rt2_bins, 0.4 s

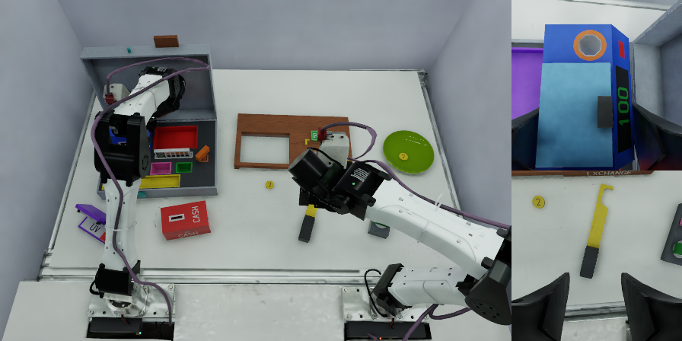R 214 -143 195, 62 -5 -78, -7 -100 1, 54. L 459 368 96, 0 83 -55, 99 5 9, 76. Camera -166 6 976, 49 0 -87, 1 -100 0

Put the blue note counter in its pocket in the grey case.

0 128 128 128 128 128 128 96 128 128 128 128 128 128 73
